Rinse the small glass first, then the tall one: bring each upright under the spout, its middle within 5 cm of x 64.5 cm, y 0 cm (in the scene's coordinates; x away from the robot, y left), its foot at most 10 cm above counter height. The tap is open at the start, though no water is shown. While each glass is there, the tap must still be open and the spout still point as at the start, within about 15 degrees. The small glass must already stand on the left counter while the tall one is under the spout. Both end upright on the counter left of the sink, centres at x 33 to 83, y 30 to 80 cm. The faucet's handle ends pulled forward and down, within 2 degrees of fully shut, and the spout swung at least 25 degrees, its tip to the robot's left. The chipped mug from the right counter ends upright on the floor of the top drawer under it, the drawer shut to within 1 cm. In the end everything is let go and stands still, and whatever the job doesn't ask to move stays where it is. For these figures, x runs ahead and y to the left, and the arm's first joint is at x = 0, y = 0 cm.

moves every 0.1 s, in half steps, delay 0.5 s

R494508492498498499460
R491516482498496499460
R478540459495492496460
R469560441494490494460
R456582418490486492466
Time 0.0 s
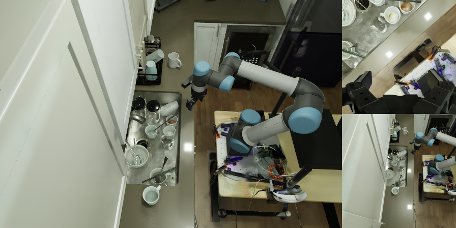C554 R533772467498600501570500571085

R452592408490484492478
R451598401489482490492
R451600401490482491500
R451598401490484491500
R452600402490484491500
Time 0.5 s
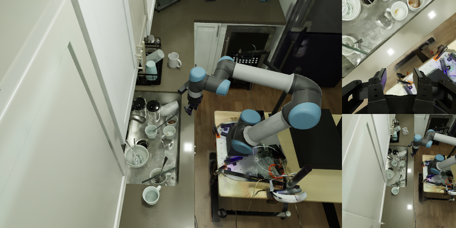C554 R528779459500600499566501575035

R452598402489484488500
R450596403491482489500
R450594403491482489500
R449596405491482489500
R456604412491484489500
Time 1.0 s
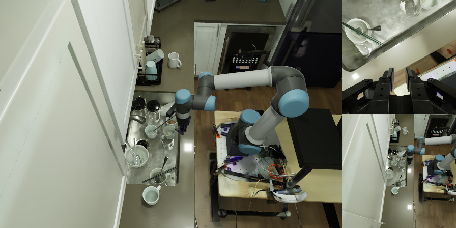C554 R515800437506599491556504583019

R462612418493484489500
R478626438494486492500
R490634453494486492500
R502636469496490492500
R509634473496490492500
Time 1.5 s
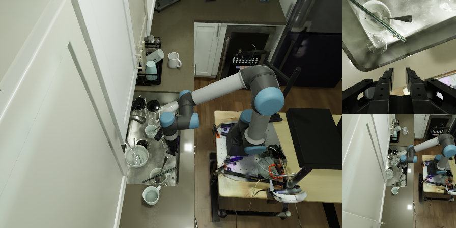C554 R503822415516598485544506590019

R512614483497494495500
R517596487
R517564493
R516546495
R513522498
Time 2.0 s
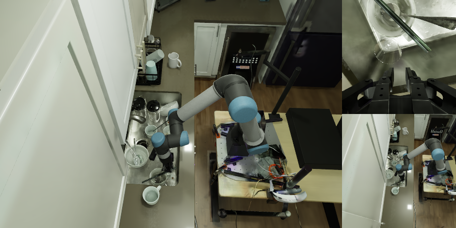C554 R499850403524596483535507593019

R511512499
R510506501
R510506501
R508504501
R508504501
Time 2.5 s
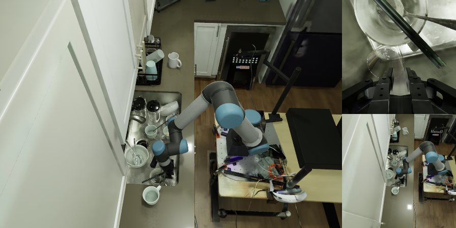C554 R500866401525595483533508594019

R506504500
R504502499
hold
hold
hold
R503506499
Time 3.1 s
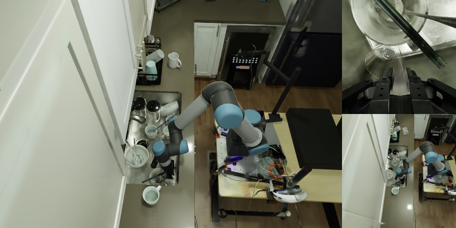C554 R500867401526595483533508594019

R503512499
R505518497
R505518497
R505520497
R503520497
R503520497
R503518497
R503520499
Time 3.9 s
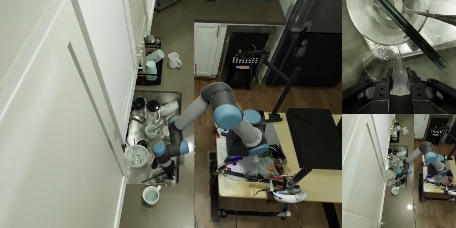C554 R501870401526595483533508594019

R503520499
R503520499
R503518497
R503518497
R503518499
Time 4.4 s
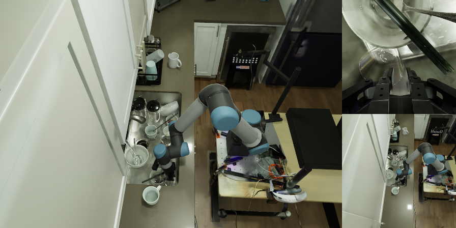C554 R502874400526595483533508594019

R503512499
R502506501
hold
hold
hold
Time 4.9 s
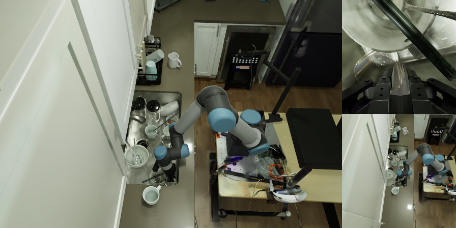C554 R503878400526595483533508594019

R500500500500500500480
R500500500500500500480
R500500500500500500482
R500498500501500498492
R498484499501500498492
R498470499500500500492
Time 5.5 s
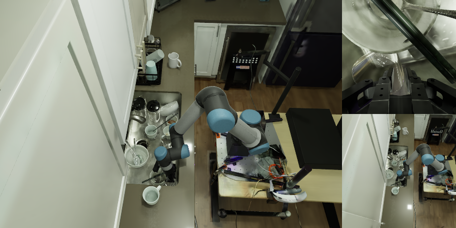C554 R503879400526595483533508594019

R495438496
R494414494499500502493
R489384496497502503493
R482372503494506504493
R476362515491512508493
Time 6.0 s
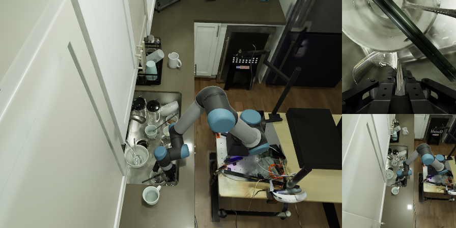C554 R503878399527595483533507594007

R475364525491516508493
R474390548493526508493
R475418568496534507493
R477458602498552506493
R477480625499564504493
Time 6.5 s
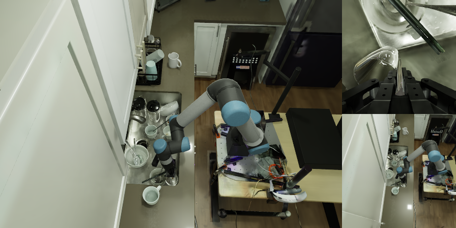C554 R502856400525595480536510593007

R479498645499574502493
R478502649499574502493
R474506647500574500493
R467510645500572500493
R451516629500564500493
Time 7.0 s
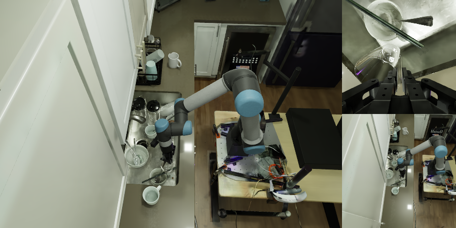C554 R497838415514595471559515579007

R438524616499556502493
R423530592499544502493
R414532581502536501493
R413532560502524501493
R416530550502520501493
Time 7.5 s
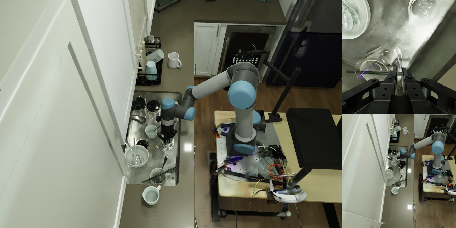C554 R491840448496595468593515533007

R438520534499512502493
R456512525499508502493
R479502512
R487498506
R494494504
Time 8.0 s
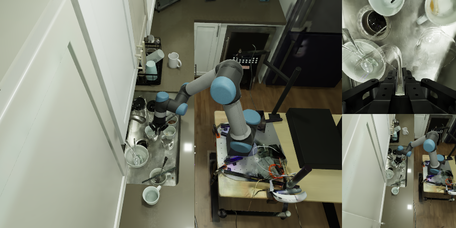C554 R475848467487595471599515504007

R494494504
R494494504
R495496503
R497496501
R497496501
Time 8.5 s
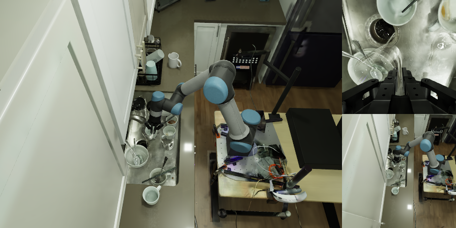C554 R468851470485595471599515499007

hold
hold
hold
hold
hold
hold
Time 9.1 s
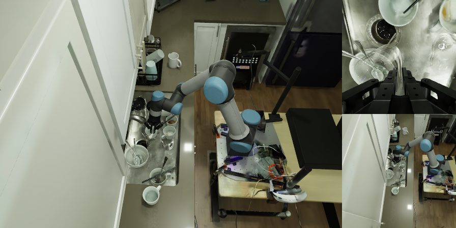C554 R467850471484595471599516499007

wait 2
R513496494
R523490489500498500493
R556478470500492500493
R580468457501486498493
R602458428503476499493
R603452412503468499493
R593452390500456500493
R582452380500450500493
R569454369500444500493
R561456366501442498493
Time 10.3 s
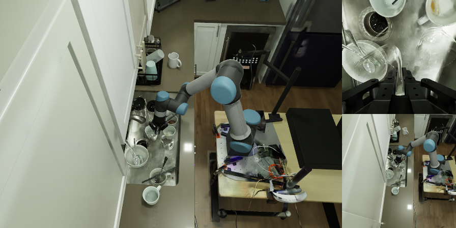C554 R478845465486595471599516505007

R555458365501440498493
R554456364501440498493
R554454364500440500493
R551454365500440500493
R543462363500444500493
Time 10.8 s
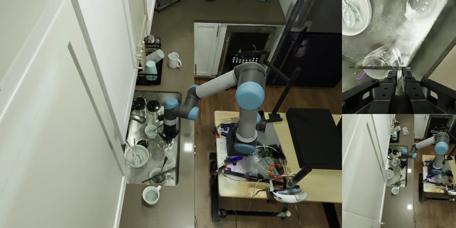C554 R496833439497595468590516540007

R536470358500448500493
R524484356500458500493
R517494358500462500493
R510512381500472500493
R510524400500476500493
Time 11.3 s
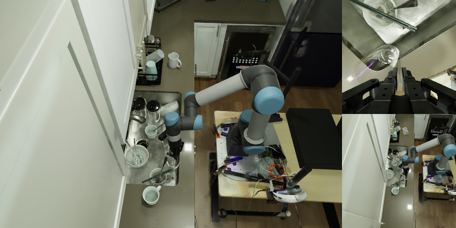C554 R508823408512595471562516577007

R506548437503486499493
R504564457503490499493
R501562484
R503546492
R504526499
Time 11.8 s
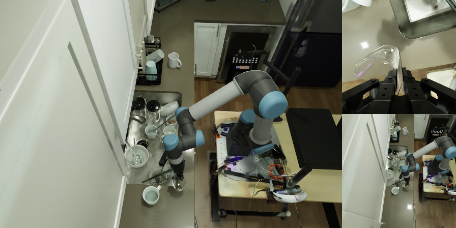C554 R513820377520595475535516592007

R506516500
R506510500
R506508500
R506508500
R506508500
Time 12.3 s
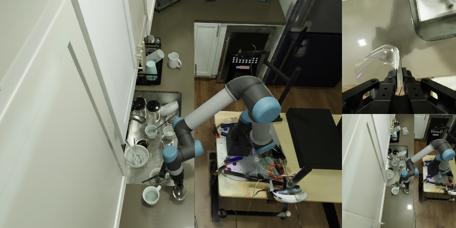C554 R513830370521595477530516594007

R504506501
R502504501
hold
hold
hold
hold
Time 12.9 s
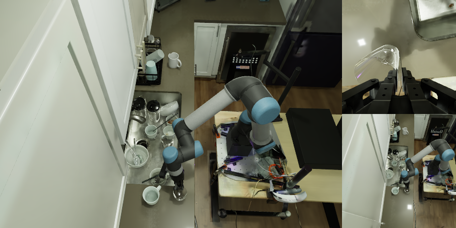C554 R513831370522595477530516594007

R502504501
R500504500
R500506500
R500506500
R500506500
R500504500
R500504500
R500506500
R500506500
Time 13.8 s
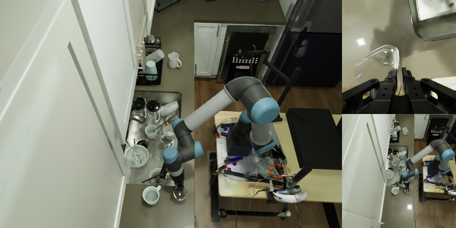C554 R514832370522595478530515594007

R500500500
R500500500
R500498500
R498496499
R498494499
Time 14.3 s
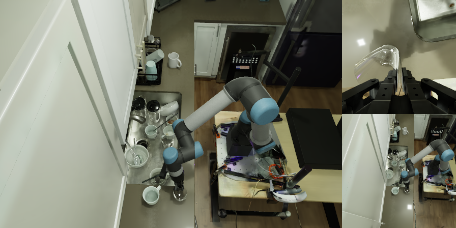C554 R513833370522595477530516594007

R498494499
R498496499
R496496499
R496494499499500502525
R498496499499500502525
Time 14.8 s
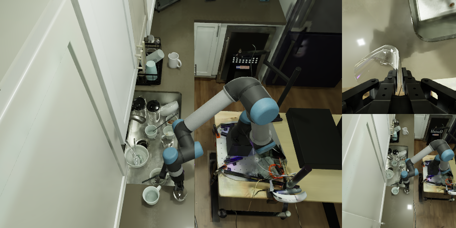C554 R514833370522595477530515594007

R498496499499500502525
R500498500500500500514
R499484502
R497470503
R490442511
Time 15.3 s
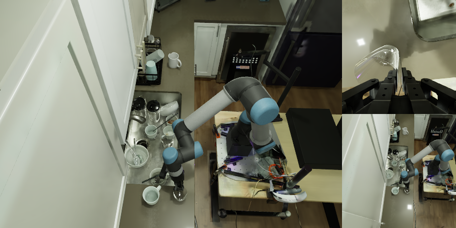C554 R513833370522595477530515594012

R485426520500496500500
R481434544503488497500
R479458563504482495500
R473490601508470490500
R467506624509462486500
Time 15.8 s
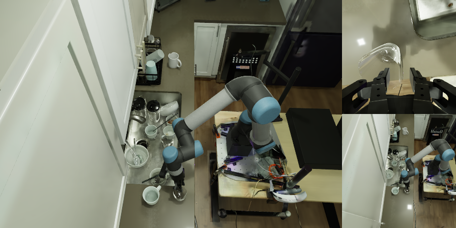C554 R513829371522595478530515594032

R462518646513454485500
R462520647513454485500
R462522652515454486500
R462524652515454486500
R465532651516454489500
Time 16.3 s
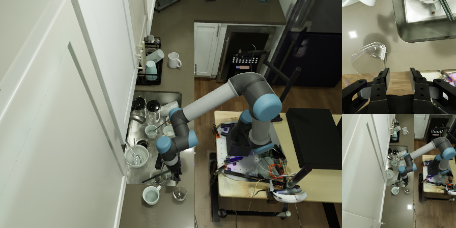C554 R509820385530594485517511598032

R464542646514456490500
R470566635513466494500
R475586627510472495500
R486610607506484496500
R491620590503492497500
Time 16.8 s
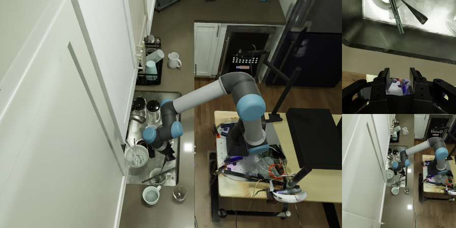C554 R501825419542590509480499598032

R499612567
R499596554
R501564536
R502546526
R504522512
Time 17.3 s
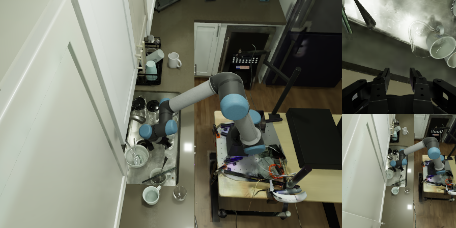C554 R495842448541587526458493590032

R504514506
R506506502
R506504502
R504502501
hold
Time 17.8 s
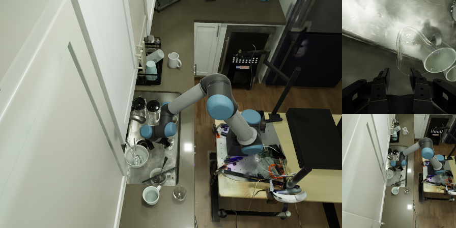C554 R494858457541587527458492590032

hold
R502508501
R502514501
R504518501499500497500
R504518499
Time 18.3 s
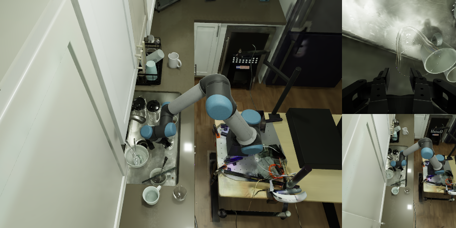C554 R495859458542587527458492590032

R504520499
R502520501
R502520501
R502520501
R504520501
R505520504
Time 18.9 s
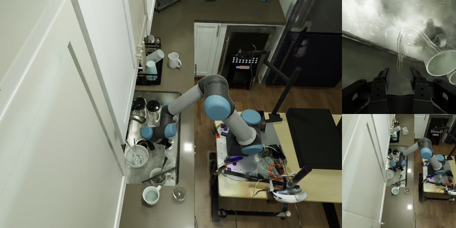C554 R495862458543587526457493590032

R505518504
R503518503
R504518501
R505520504
R505520504
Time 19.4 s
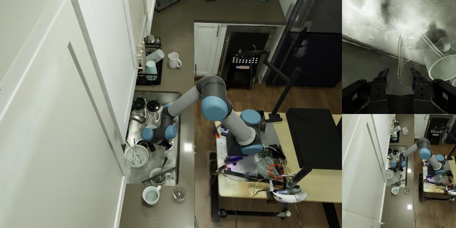C554 R496867458542587526458493590032

R503518503
R502510501
R502504501
hold
hold
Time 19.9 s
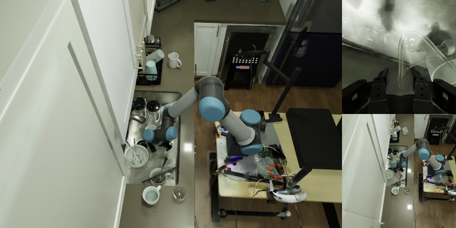C554 R497871459542587526458493590032

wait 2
R500500500500498500468
R500500500500498500468
R500500500500500500470
R498498499502500501485
R498486499500500500491
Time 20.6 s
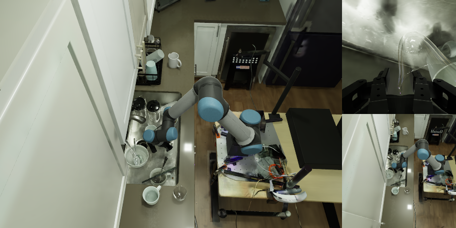C554 R497873459543587526458494590032

R496474499500498500491
R494440500500496500491
R489414501500492500491
R485402501501484503491
R484410503501478504491
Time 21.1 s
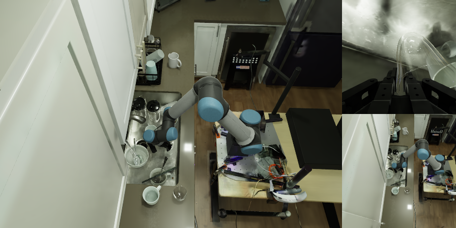C554 R498872459542586527457493590009

R482430509500462506491
R485444512500448506491
R482458517499428508491
R479458520499418508491
R460470525497414508491
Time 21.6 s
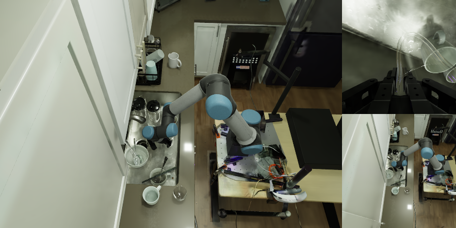C554 R497858459541586530451493587009

R445478526498416506491
R423494529497420503491
R412504532499422502491
R410514529499434502491
R416514525499444502491
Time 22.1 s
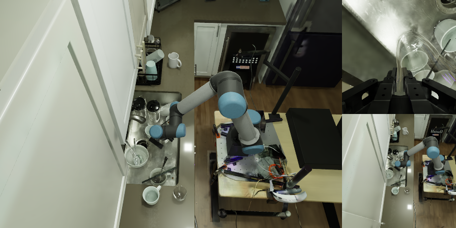C554 R493848463518588544416491553009

R440510516500464500491
R456506511500476500491
R477500505499490502491
R486496504
R494494500
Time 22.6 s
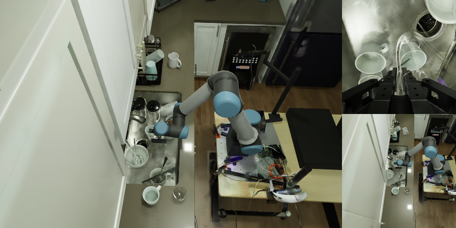C554 R476848470489589544401489496009

R494494500
R494494500
R496496501
R496496499
R496496499
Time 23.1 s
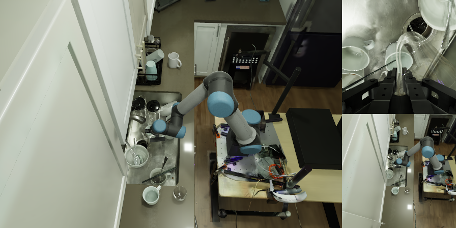C554 R469850472483589542402489482009

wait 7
R504492489
R507486479
R515468448500502500491
R525458424501504498491
R535442396
R538434386501506498491
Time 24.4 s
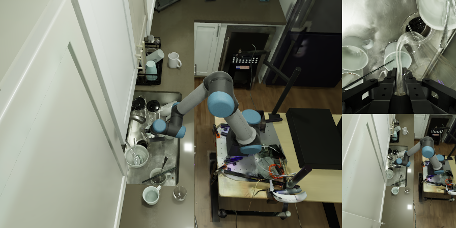C554 R469849472482589542402489482009

R540428380500508500491
R540428380500512500491
R544432380502516501491
R546432380502520501491
R550434380500526500491
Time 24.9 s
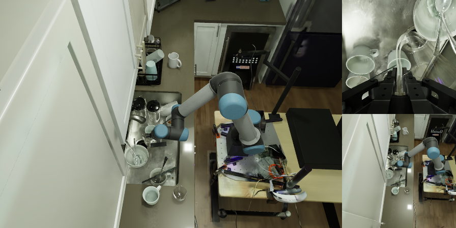C554 R473840456483589542402489484009

R552434380500528500491
R552436380500528500491
R552436380502528501491
R552436380500528500491
R551438378500530500491
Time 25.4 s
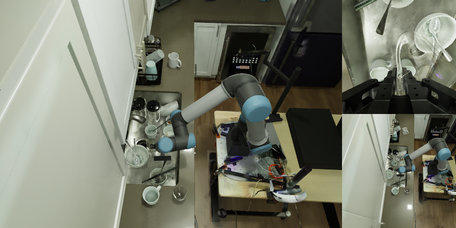C554 R483824428489589544401489496009

R546448374500528500491
R542458368500526500491
R535472364501522498491
R530480360501522498491
R520492357501520498491
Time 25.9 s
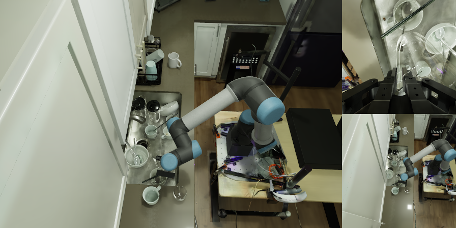C554 R495809400499589546402489518008

R514500355500518500491
R509510360503516499491
R507514363503514499491
R506530388503512499491
R504546411501510498491
